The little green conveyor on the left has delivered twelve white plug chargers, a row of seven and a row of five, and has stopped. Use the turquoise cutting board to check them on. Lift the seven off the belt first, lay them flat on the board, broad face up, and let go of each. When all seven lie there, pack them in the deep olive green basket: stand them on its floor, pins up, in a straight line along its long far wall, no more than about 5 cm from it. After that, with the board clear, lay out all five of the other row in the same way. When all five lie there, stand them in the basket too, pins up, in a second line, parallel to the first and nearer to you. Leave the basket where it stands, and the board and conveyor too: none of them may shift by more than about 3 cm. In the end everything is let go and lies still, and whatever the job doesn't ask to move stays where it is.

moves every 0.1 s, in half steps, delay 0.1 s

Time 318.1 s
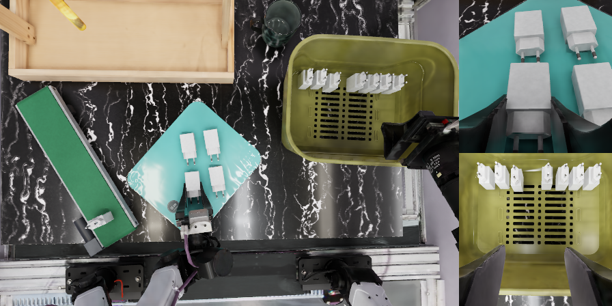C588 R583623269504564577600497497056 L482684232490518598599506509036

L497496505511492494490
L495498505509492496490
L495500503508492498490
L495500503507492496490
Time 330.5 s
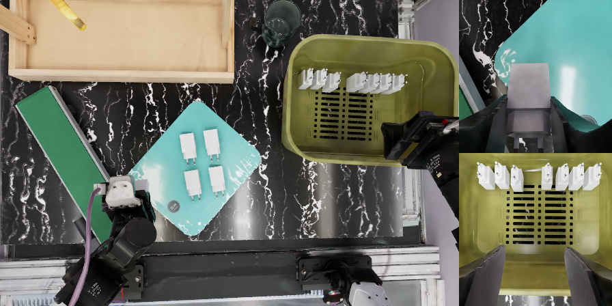C588 R583623269504564577600497497056 L452675228494570571600503506036

L561474554587486495490
L559464542587486493490
L551452526586484489490
L544446515581482488490
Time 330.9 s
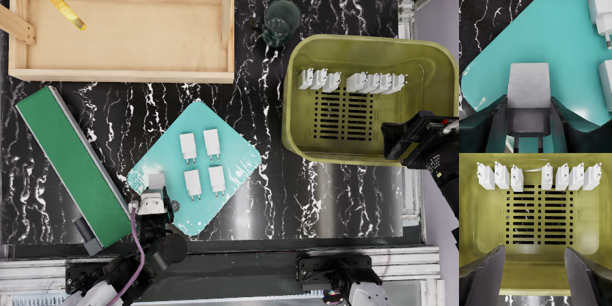C588 R583623269504564577600497497056 L460682229493547588599510502036

L536448504573480486490
L526454498564478482490
L513452501549478479490
L503462505536480476490
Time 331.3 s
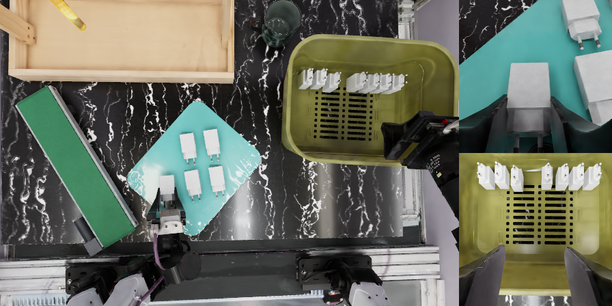C588 R583623269504564577600497497056 L466684228492524597599514504036

L498468511527482474490
L495484507520486479490
L493494504515488484490
L497492505513490485490
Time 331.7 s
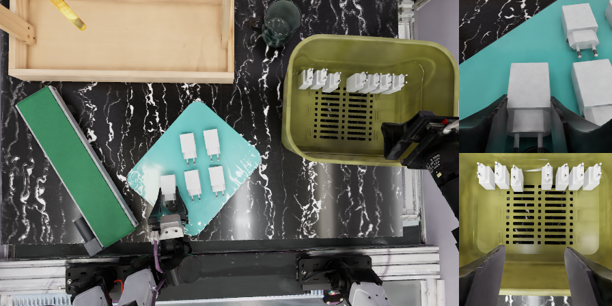C588 R583623269504564577600497497056 L466684228490518598599510509036

L499488504511490485490
L499490504512492487490
L498492502510492488490
L499492504510492488490
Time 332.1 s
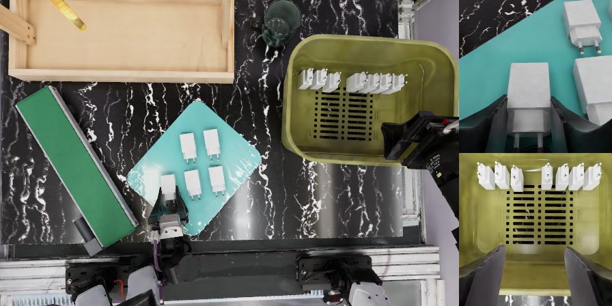C588 R583623269504564577600497497056 L466686229489516598599506510036

L498490502508492490490
L500490502507494492490
L498490502505494495490
L500490502505494495490
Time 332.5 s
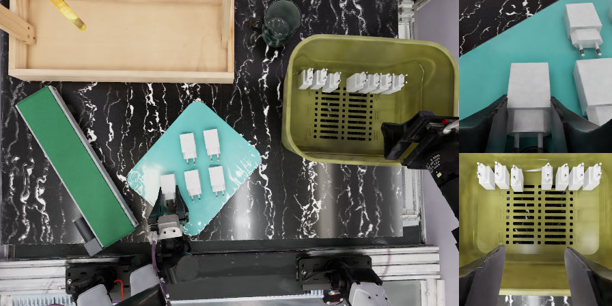C588 R583623269504564577600497497056 L466686229489515598599505510036

L500490502505494495490
L500490502505494495490
L500492502505494495490
L500494500503496495490
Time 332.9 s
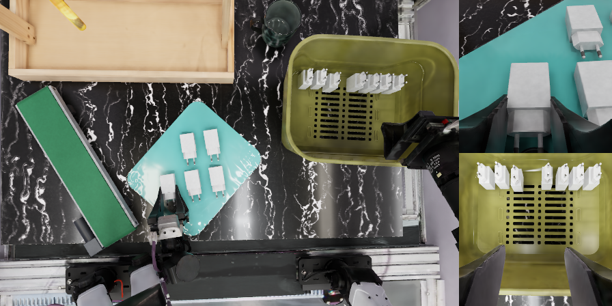C588 R583623269504564577600497497056 L465685229487514598599504512036

L500496500
hold
hold
hold
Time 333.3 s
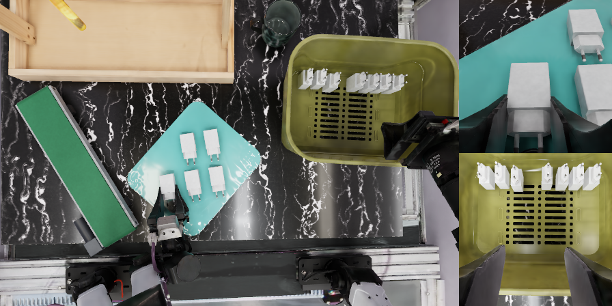C588 R583623269504564577600497497056 L465685229486514598599503513036

R482500500504498499500 L502500500
R463500500507498496500 L502502500
R436502500515494495500 L502502502500502500516
R418498500521494495500 L502502502500502500516
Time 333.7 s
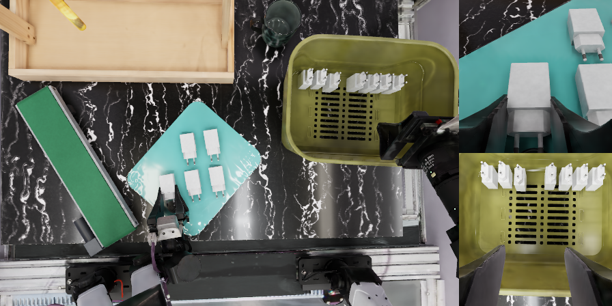C588 R578625269502564577600496501056 L465685229486514598599503514037

R445492500522498497500 L502502502500502500514
R450484505524502497500 L498474500499502504500
R450486507526504498500 L496444499498500509500
R440492505526502496500 L493422497496500511500
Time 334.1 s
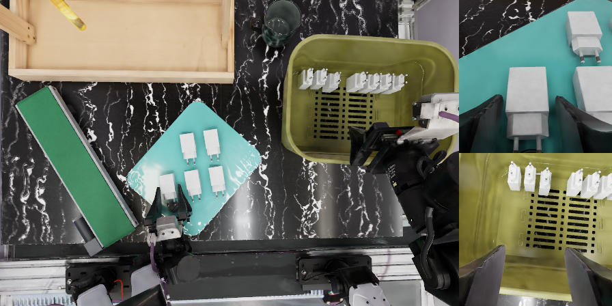C588 R568625268500557582600493505056 L466682229487513598599501514051

R422496501526498498500 L478420503491502514500
R425494502529500500500 L461444507483502524500
R429494501531502501500 L452468513478502531500
R428496498531504501500 L447482520472506533500
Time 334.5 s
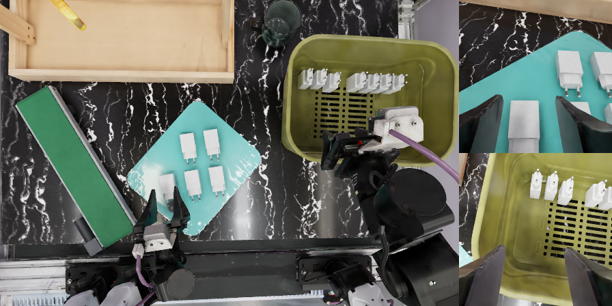C588 R553628266495550586599490511056 L464666230486513598599496515051

R427496496531504503500 L448484526469508527500
R425496496532506505500 L449486528467512526500
R453490500526508507500 L469496519472512521500
R455498500526508507500 L471502517469516519500
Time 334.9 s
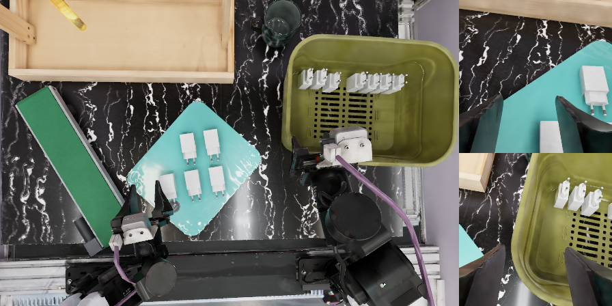C588 R539630263491541591598488515056 L455659235483521596598501518051

R450508497524508505500 L467506519467516518500
R434524488524506505500 L451496527466514514500
R443522490517504504500 L466492522475514508500
R453526490516508507500 L471496517475518508500
